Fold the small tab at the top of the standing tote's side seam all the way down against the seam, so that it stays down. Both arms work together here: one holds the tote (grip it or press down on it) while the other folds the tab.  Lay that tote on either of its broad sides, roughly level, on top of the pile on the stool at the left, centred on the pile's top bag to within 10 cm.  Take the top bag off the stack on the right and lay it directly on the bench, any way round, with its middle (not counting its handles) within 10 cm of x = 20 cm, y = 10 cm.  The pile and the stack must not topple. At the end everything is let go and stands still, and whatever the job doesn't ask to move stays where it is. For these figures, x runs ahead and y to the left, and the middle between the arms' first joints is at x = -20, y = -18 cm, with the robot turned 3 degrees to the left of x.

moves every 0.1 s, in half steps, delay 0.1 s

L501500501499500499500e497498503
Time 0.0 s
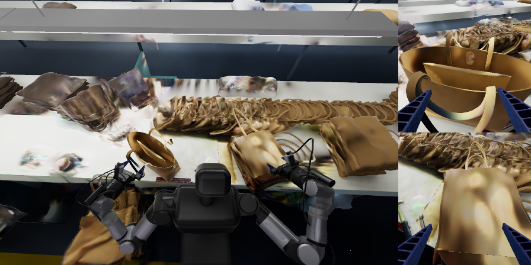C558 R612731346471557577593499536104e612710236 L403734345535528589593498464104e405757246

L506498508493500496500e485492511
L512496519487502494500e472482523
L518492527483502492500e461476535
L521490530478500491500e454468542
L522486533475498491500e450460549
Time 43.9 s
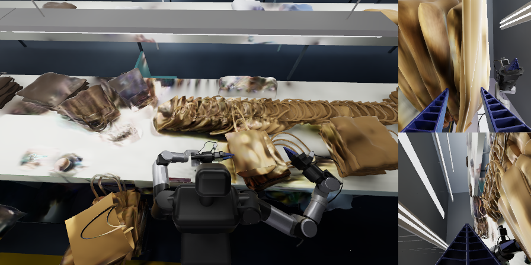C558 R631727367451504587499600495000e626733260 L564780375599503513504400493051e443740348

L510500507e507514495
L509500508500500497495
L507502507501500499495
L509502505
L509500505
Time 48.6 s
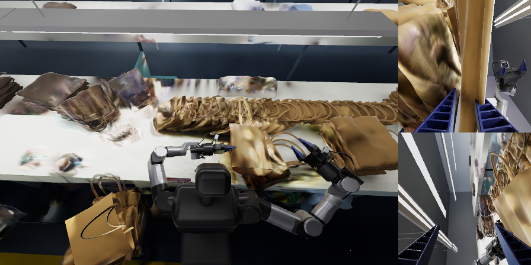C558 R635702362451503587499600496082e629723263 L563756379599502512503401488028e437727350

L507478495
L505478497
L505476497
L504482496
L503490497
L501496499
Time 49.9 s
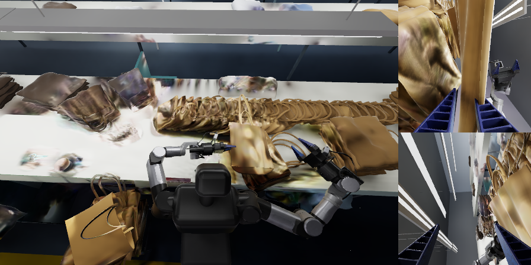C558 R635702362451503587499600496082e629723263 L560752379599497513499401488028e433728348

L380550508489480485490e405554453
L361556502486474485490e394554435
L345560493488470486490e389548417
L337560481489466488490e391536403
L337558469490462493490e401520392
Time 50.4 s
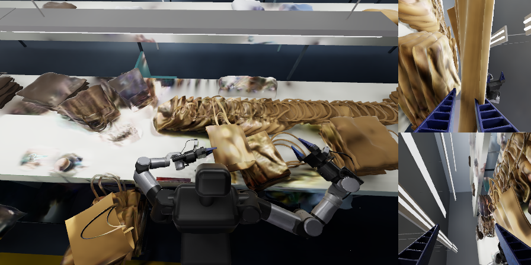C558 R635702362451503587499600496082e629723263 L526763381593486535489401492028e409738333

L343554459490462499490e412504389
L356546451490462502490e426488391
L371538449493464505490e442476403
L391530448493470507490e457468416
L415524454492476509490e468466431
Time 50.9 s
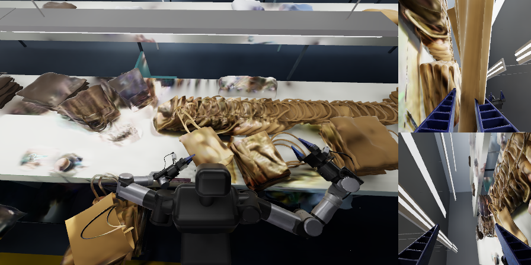C558 R635702362451503587499600496082e629723263 L488773373576489565493401492028e390736308

L440518462493482507490e480472450
L466510472495490503490e488482471
L488506484e495492488
L500504492
L501506493
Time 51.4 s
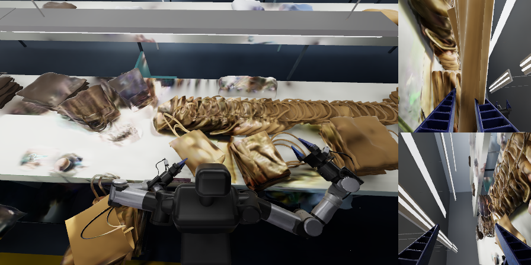C558 R635702362451503587499600496082e629723263 L477775367568495573498400494028e386731299

L501506493
L502506491
L502506491
L501504493
L501502496
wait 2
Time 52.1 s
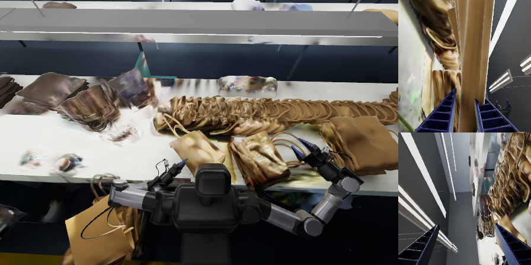C558 R635702362451503587499600496082e629723263 L477776366568495573498400495028e386731299

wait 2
L492504503e500500497
L469514510499494501490e498502487
L437530522496488502490e494502476
L409542523494484500490e494502468
L384552522495480503490e494502459
L368556516492480506490e493496454
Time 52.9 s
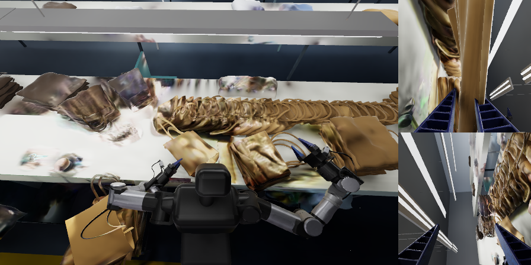C558 R635702362451503587499600496082e629723263 L464782369562497578498400498028e385732294

L357556506489480509490e495492452
L357552495491482510490e495488455
L365546486491484510490e496488459
L379536483489486509490e498486466
L404524484491488508490e499486475
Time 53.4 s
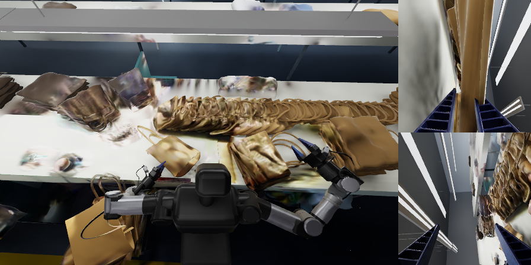C558 R635702362451503587499600496082e629723263 L431795368550508586503400508028e383730283

L441512490495492506490e499490486
L476502497e500496494
L490498502
L495498503
L495498503
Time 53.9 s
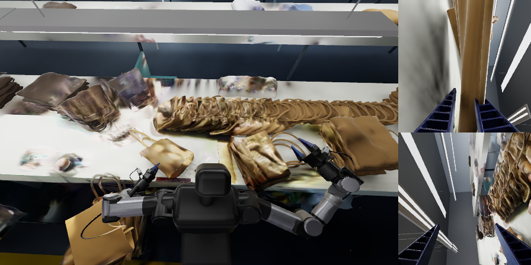C558 R635702362451503587499600496082e629723263 L421798366546513588506401512028e383728280

L495498503
L495498503
L496500502
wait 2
L500508503
L503516505497500503490
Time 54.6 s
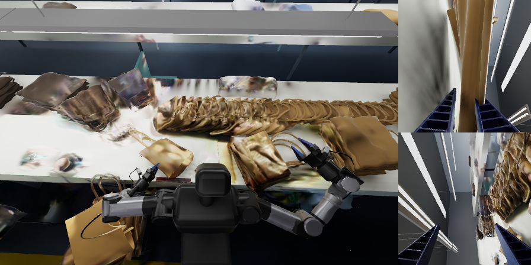C558 R635702362451503587499600496082e629723263 L420798366546513588506401512028e383728280

L505520507495502503490
L506512508
L506510508499500501490
L506512508
L506510508499502501490
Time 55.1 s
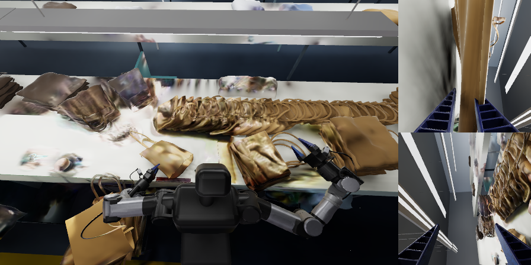C558 R635702362451503587499600496082e629723263 L420802367545517588507401515028e383730280

L505510507497502503490
L503512505
L503512505496500502490
L503508505
L503508505495500503514
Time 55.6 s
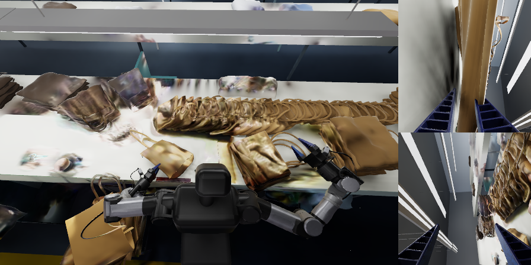C558 R635702362451503587499600496082e629723263 L421804367545519587509402516028e384731280

L505510507492500503500
L506508508490502505500
L508504509492502506490
L506502508493500505489
L507504507493502505523
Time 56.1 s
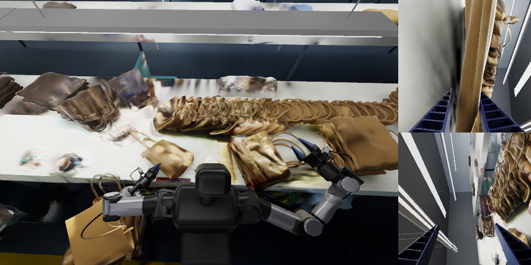C558 R635702362451503587499600496082e629723263 L421807368544527586512404524034e383728281

L507506507490502505528
L506506508490500505517
L506504508493500505500
L506502508493502505500
L505500507
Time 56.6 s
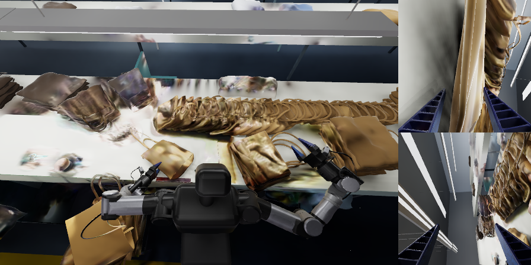C558 R635702362451503587499600496082e629723263 L422808369543535583516406531060e383725283

L505498507
L504500504
L504500504
L504500504
L504498504
hold
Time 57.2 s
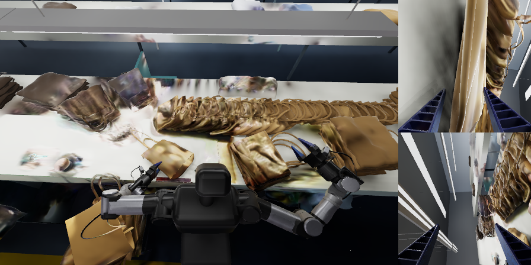C558 R635702362451503587499600496082e629723263 L422808370543536583516407532060e383723283

hold
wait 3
L497502495488500508500
L495504490474500514500
L493500481475500513505
L490504469481500510505
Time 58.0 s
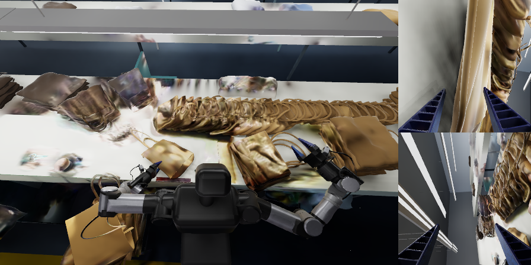C558 R635702362451503587499600496082e629723263 L422808370540547578522412542061e383716286

L490510472486500506500
L489508474489500503500
L486506468492500503500
L481506464492500503500
L486508468493498502500
